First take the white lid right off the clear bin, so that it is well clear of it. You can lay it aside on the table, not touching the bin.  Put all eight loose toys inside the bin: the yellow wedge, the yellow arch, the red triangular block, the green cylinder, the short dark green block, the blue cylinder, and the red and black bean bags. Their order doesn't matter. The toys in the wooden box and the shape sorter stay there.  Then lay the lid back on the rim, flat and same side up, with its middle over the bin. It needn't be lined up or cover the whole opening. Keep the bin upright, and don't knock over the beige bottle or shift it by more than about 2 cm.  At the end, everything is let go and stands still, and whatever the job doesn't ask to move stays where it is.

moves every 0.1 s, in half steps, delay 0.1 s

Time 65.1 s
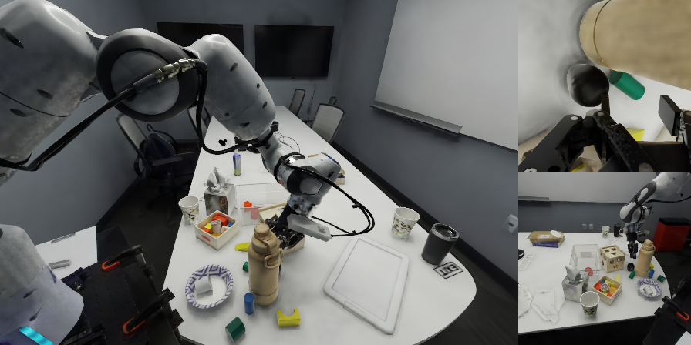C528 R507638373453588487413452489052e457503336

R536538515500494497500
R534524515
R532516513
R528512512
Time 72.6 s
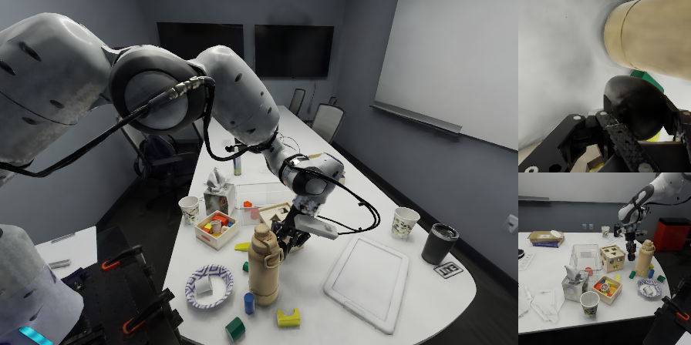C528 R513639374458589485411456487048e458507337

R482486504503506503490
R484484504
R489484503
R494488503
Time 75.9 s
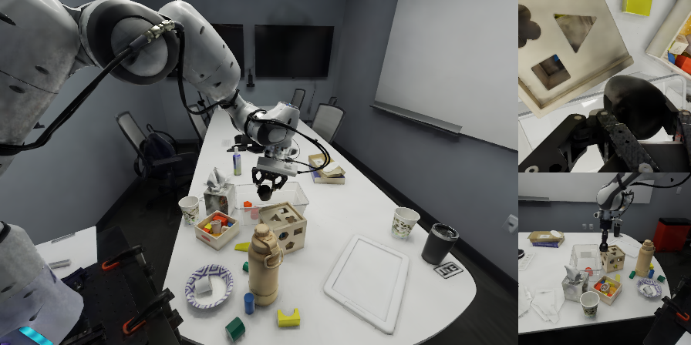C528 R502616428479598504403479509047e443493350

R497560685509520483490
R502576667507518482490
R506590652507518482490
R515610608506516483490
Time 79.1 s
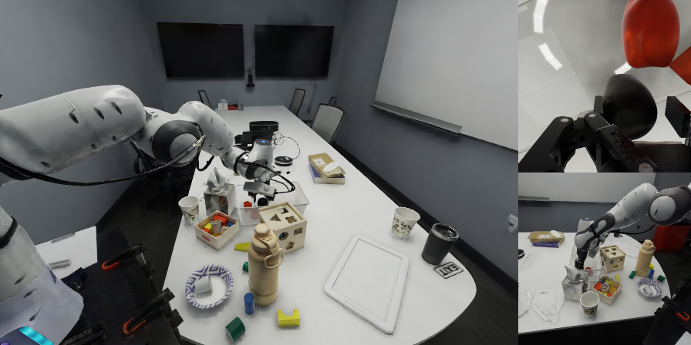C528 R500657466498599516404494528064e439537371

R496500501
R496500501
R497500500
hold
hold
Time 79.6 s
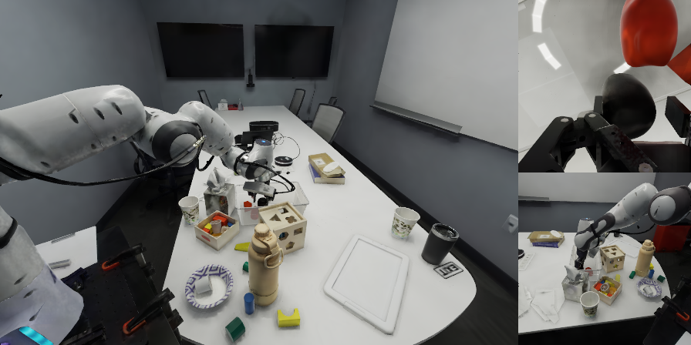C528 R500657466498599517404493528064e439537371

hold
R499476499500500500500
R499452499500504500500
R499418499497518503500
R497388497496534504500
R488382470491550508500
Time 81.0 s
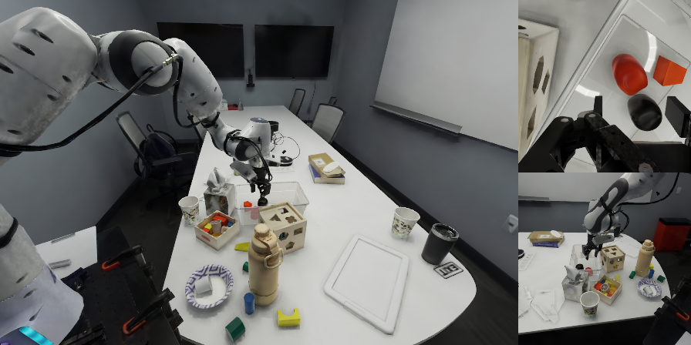C528 R495631442497600509441491580064e433498364

R455440360494556500500
R455452358493564498500
R454464350493572498500
R457496356493576498500
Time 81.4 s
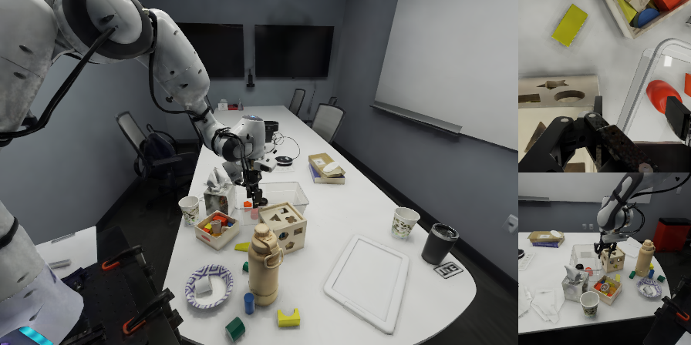C528 R489626419498600504470495595064e427484358

R459522368493576498500
R470554402496568498500
R480576430496560496500
R495580463499546496500
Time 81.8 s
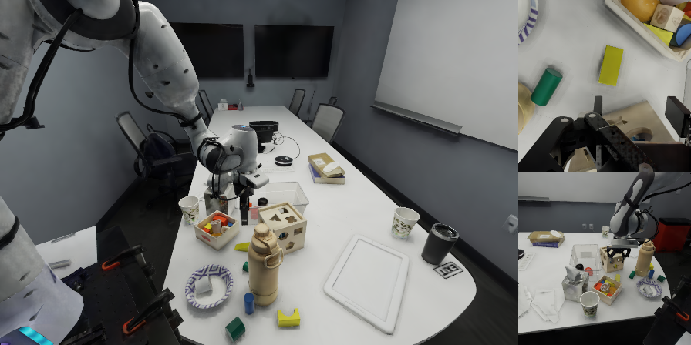C528 R483633402497600501502499600064e425481356

R507582485497538494500
R514566500500528494500
R518550510500520494500
R522526517502514496500
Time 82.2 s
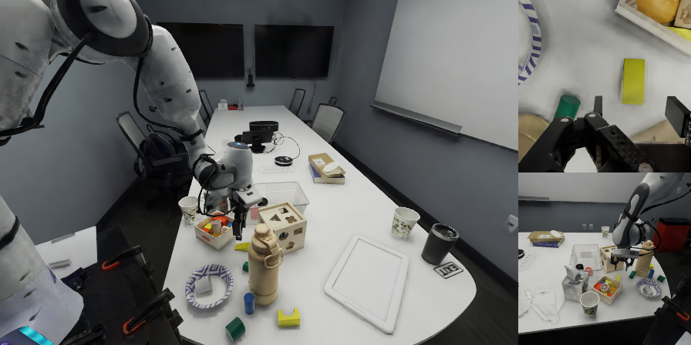C528 R481644397498600499514502599064e427486360

R524510522503510494500
R524500522504510496500
R522496520504508496500
R521496519503508497500
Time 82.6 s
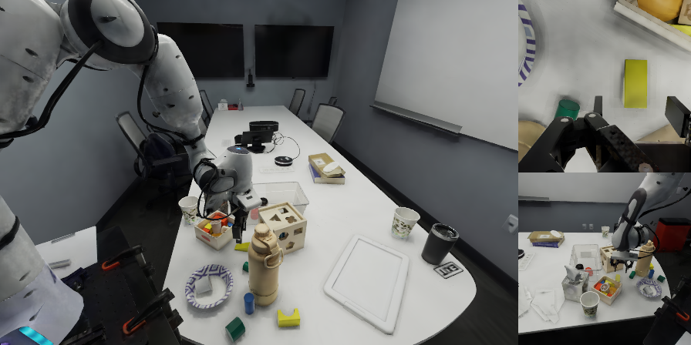C528 R481646398498600498516502599064e428488361

R519498517503508497500
R517500515503506497500
R511502509
R507502502
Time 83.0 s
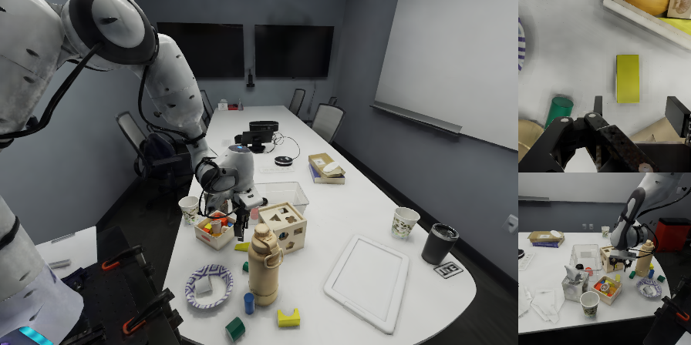C528 R483646400499600500519500598064e428488361

R504502499
hold
hold
hold
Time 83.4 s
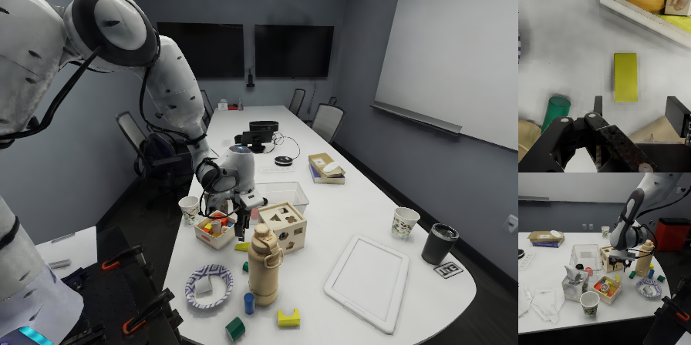C528 R484646400499600500520500598064e428489362

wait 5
R499518499500498500491
R500538500500498500491
R500564500500496500493
R501582504
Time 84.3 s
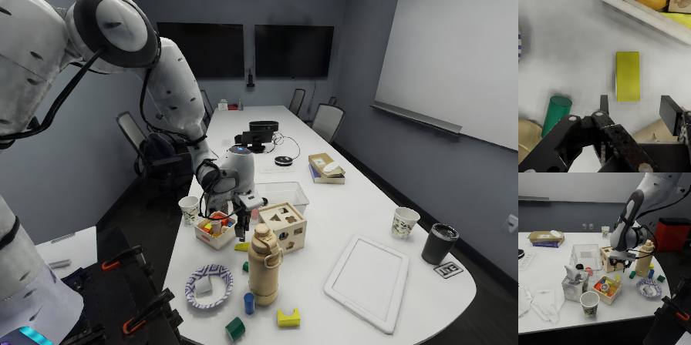C528 R484648399500600500520500598054e428491363

R501582507
R504576510
R505558511503496503500
R507544513503494503500
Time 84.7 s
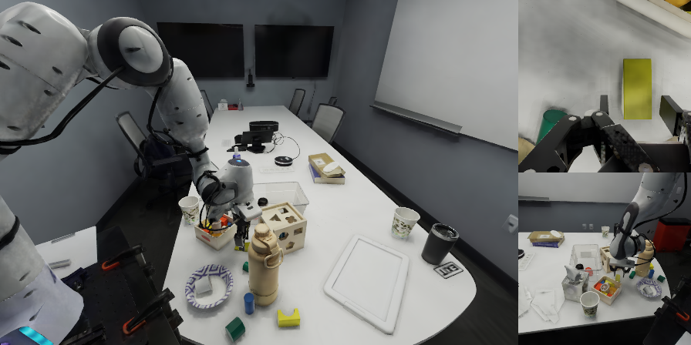C528 R483658398501600498519502598054e431498366

R507526513504494502500
R505514511504496502500
R501508510506496503500
R500504508504496504500
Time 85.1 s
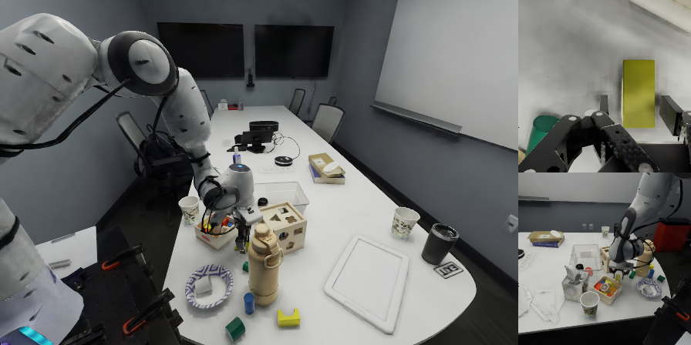C528 R484662399501600498519502598054e432502367

R500502508504496504500
R500502506504496504500
R498504504
hold
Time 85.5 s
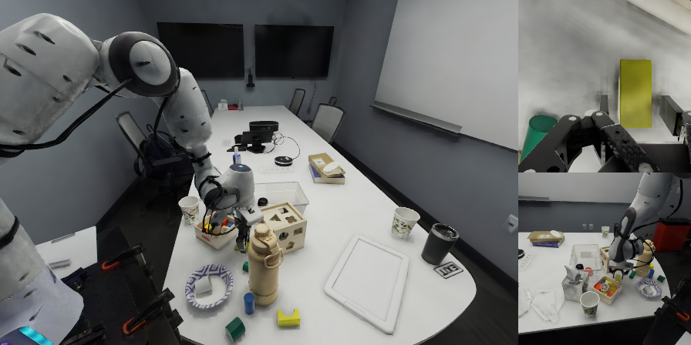C528 R484662400500600499518501598054e433502367

hold
hold
hold
hold
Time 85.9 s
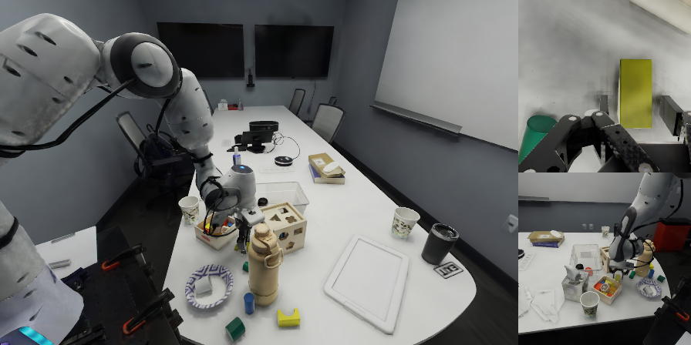C528 R484663400499600500517500599054e435502366

hold
hold
hold
R500498500499500499460
R500500500499500499460
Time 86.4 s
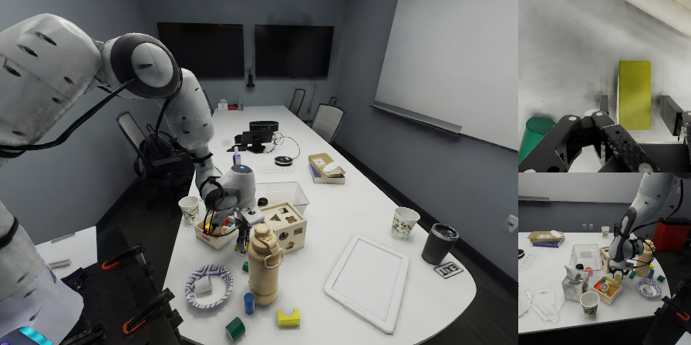C528 R484663400499600500517500599052e435502366

R500500500499500499460
R501500499499500499460
R502478496499502499468
R502456496499504499471
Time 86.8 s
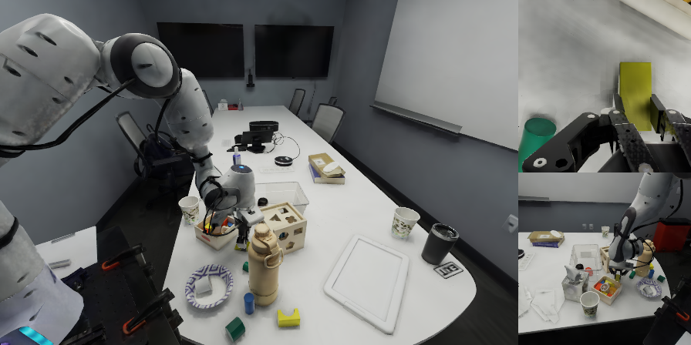C528 R484663400499600500516500599029e434502366

R502424496500508497471
R497394497500512497471
R489384494500516500490
R480386488500516500490
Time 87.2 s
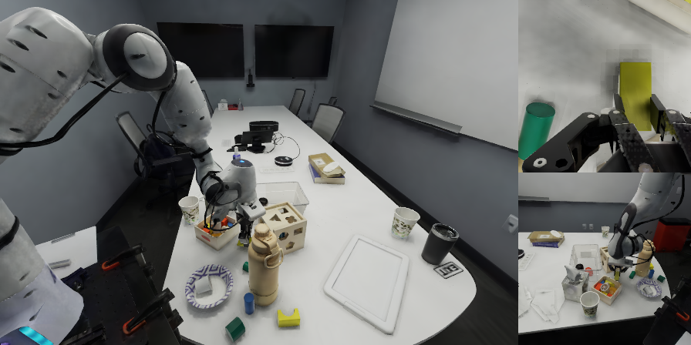C528 R487656402502600500519499598029e431498366

R476408484500514500490
R475430480499512501490
R476454478499510501490
R481470480499506501490
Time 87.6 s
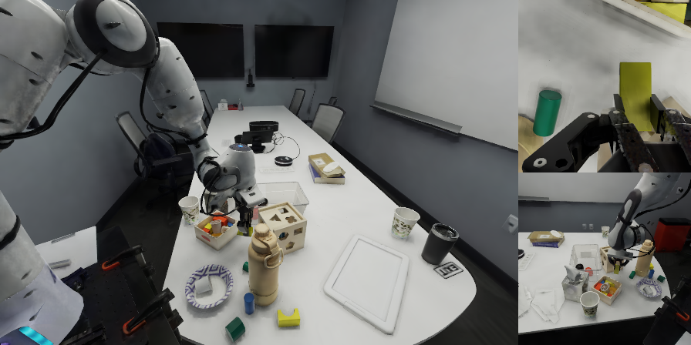C528 R486645403503600501523498597029e426490364

R482480481
R485484484
R486484486
R488484487
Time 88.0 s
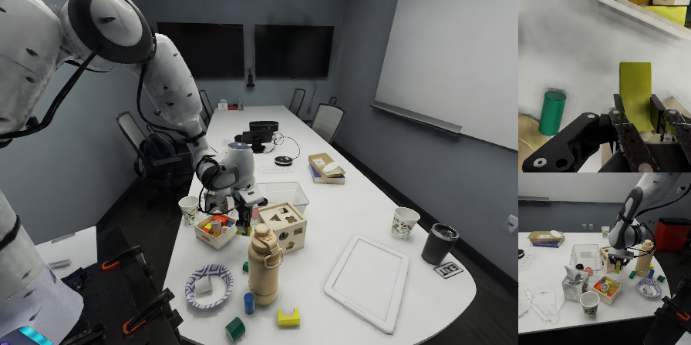C528 R486644402502600501524499597029e425488363

R489484488
R492486491
R496490496
R499496499
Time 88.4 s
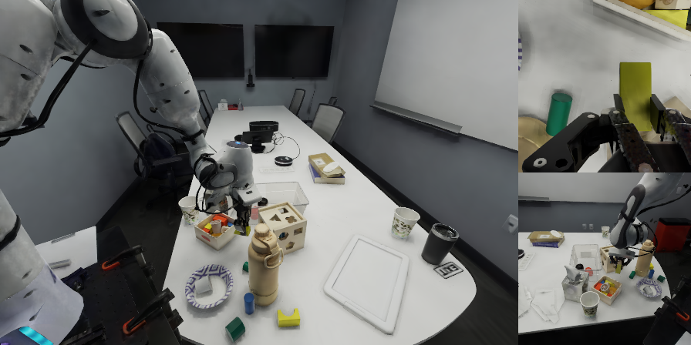C528 R484642400502600501526499597029e425486362

hold
R503504500
R503504500
R503504500
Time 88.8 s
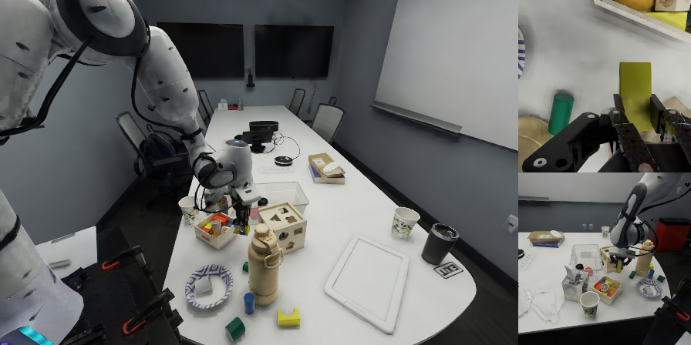C528 R484641400502600501526499597029e424486361

R503504500
R503504500
R503504500
R503504500
R501504501
R501484501500504500490
R501462501500508497490
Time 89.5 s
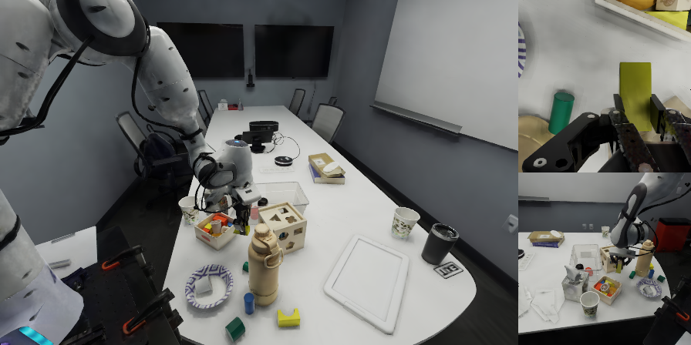C528 R484641400502600500526499597029e424485361

R508422509502518496490
R511384517503526494490
R527370540506538492490
R541368558506546489490
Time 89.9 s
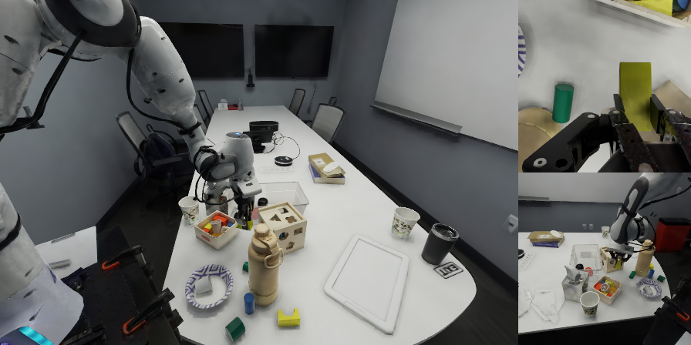C528 R487633401505600500535499594029e420482361

R563398581507554487490
R584426599509558486490
R604462614510558485490
R619488622510556485490
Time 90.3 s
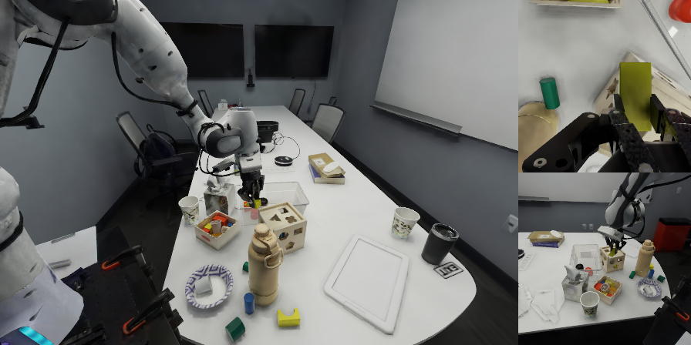C528 R496616412512599502558492581029e414478360

R627510627509556486490
R631522635510556485490
R630534639512556486490
R626544640514554486490
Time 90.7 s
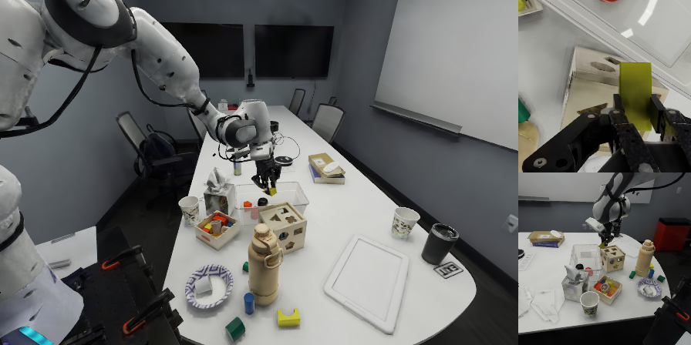C528 R512613427520598502578483560029e417488368

R617564634517552486490
R610580627519550488490
R588612604517546489490
R569636586517540489490
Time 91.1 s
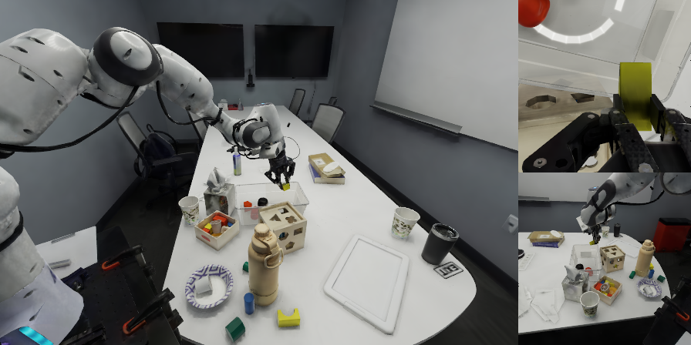C528 R527618442528596501590474535029e422507376

R544658563516532493490
R524670549516524493490
R516658540514518495490
R512642536514512495490
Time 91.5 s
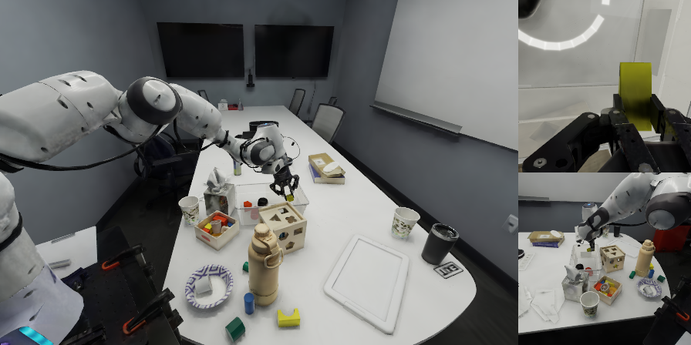C528 R533638446532595499593469517029e428529379

R512614536513508496490
R512592533514504497490
R511568531513502499490
R508552528513500499490
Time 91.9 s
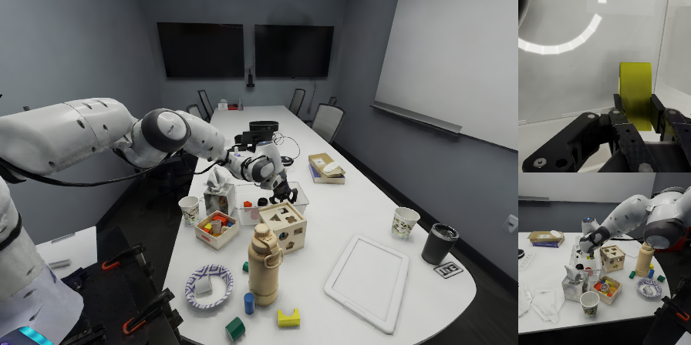C528 R534655447533594499594467512029e431545377

R505534528510498499490
R502522526508498500490
R499516523508498500490
R498512518507498502490
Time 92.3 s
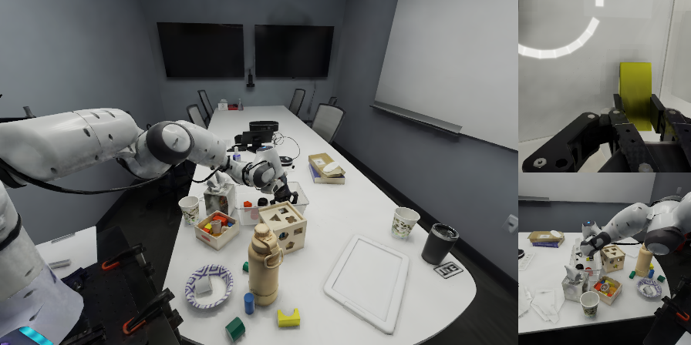C528 R535658449535594501593466511029e432551374

R498512516507500502490
R498512513506500503490
R497514511506500503490
R497512508
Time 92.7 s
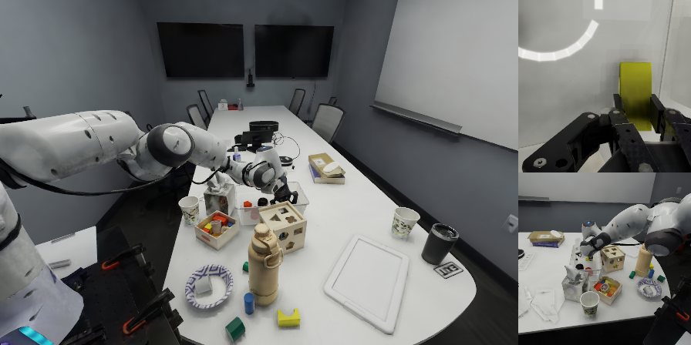C528 R535659450535594502593465511029e433552374

R497506506
R498502504
hold
R499496501
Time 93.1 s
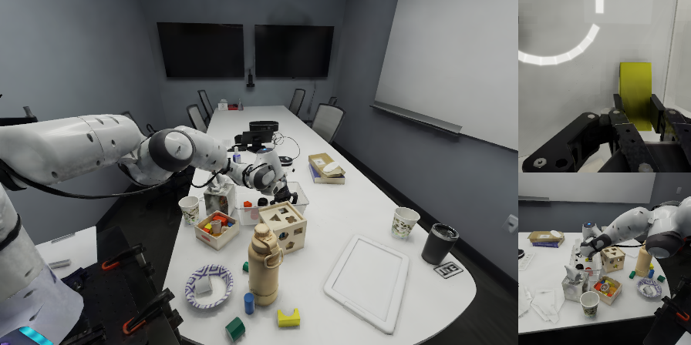C528 R535660451534594504593466510029e433554373

hold
hold
hold
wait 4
R500498497500500500514
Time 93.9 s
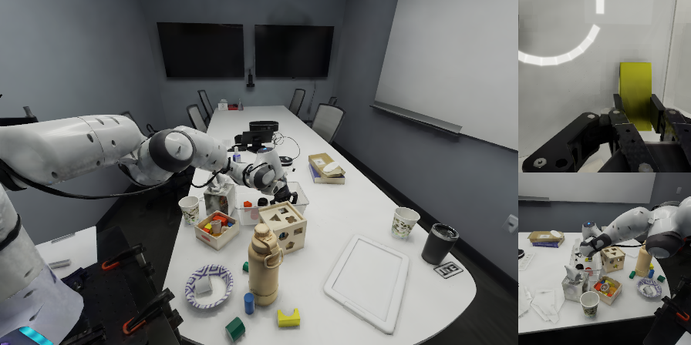C528 R535660451534594504594466510029e433555372

R500498497500500500514
R500498497500500500514
R500498497500500500507
hold
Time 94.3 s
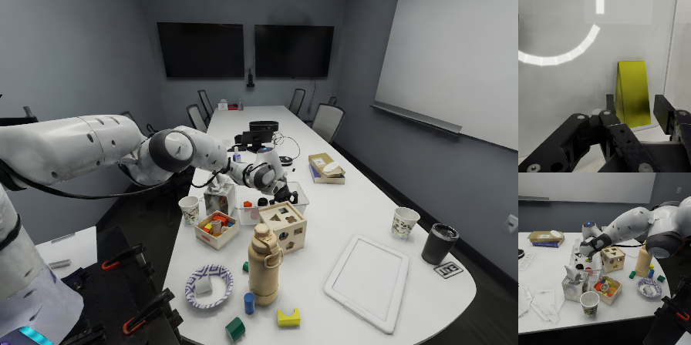C528 R535660451534594504594466510043e433555372

hold
hold
hold
hold
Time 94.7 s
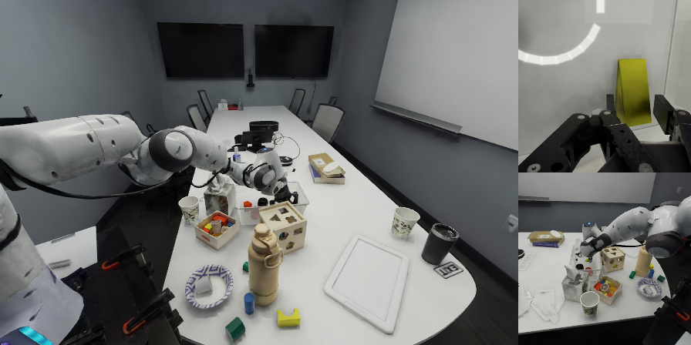C528 R535660450534594504594466510043e433554373

hold
R497500503
R497502503
R497502503
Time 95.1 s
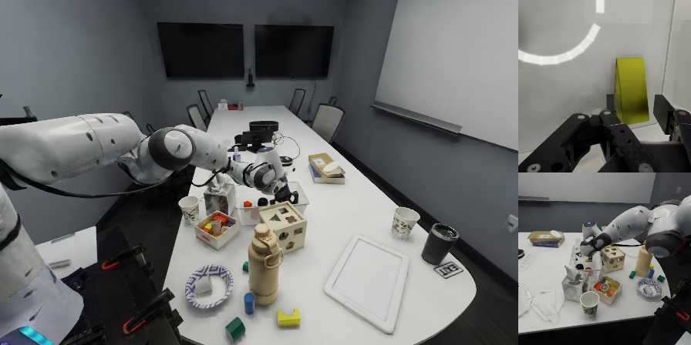C528 R535660450534594504594466510043e433554373

hold
hold
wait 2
R500476500
R500452500
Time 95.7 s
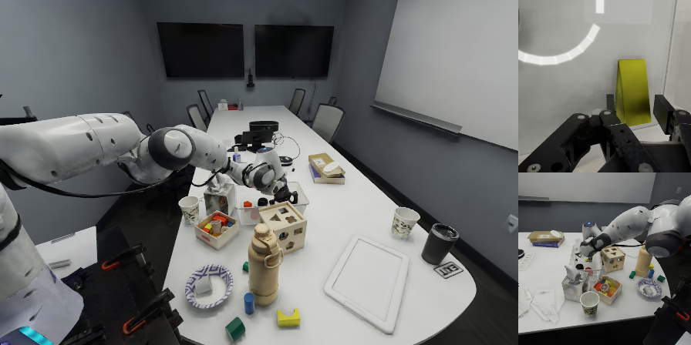C528 R535660451534594504593466510043e433553373

R499406499
R494366497
R482336481
R470322463500504506500
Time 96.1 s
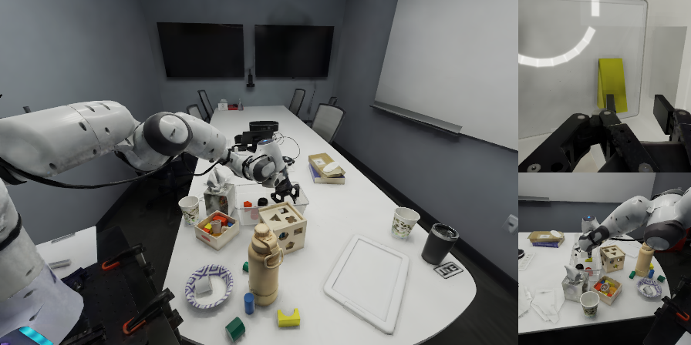C528 R536648452535593505593464510043e431542376

R449340430500508508500
R433364401501510510500
R415406371503514511500
R403440346501516513500
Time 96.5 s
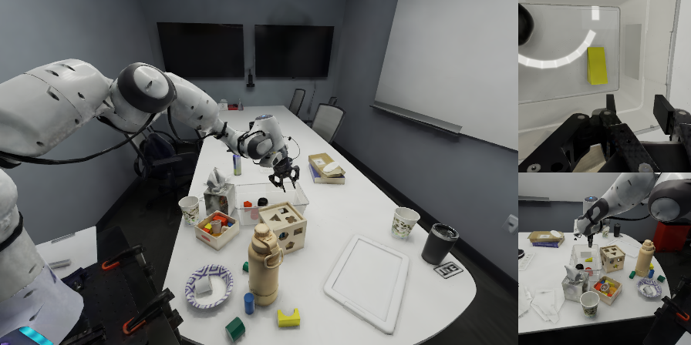C528 R532624449533594507594466507043e424517379

R391476322503518514500
R387494312505520514500
R388498316507520513500
R389494329510520513500
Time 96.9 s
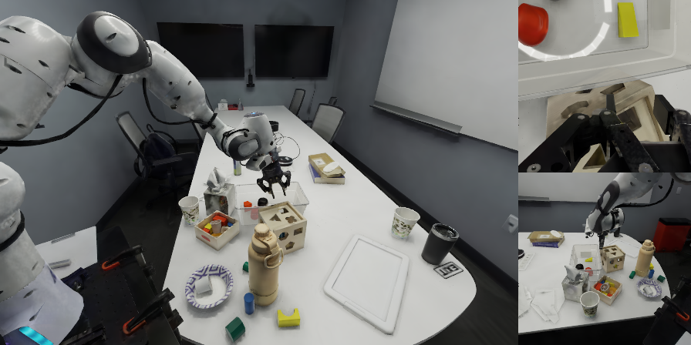C528 R517622427528596506596472499043e416497374

R393488336512520513500
R396484342512520513500
R403482344514520512500
R412480347514520512500
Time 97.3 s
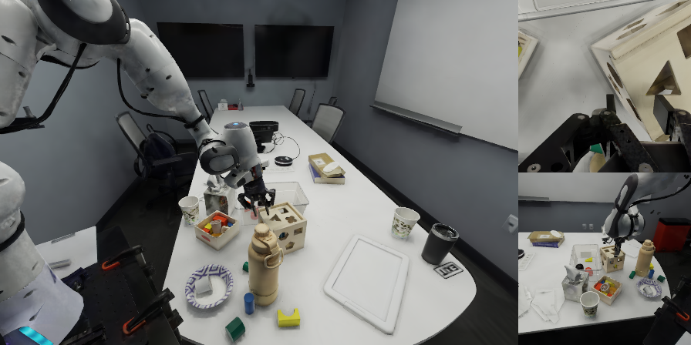C528 R497626399521598506597480488043e413482364

R424480360515520510500
R436478373514520509500
R454476397513516507500
R469476416510516504500
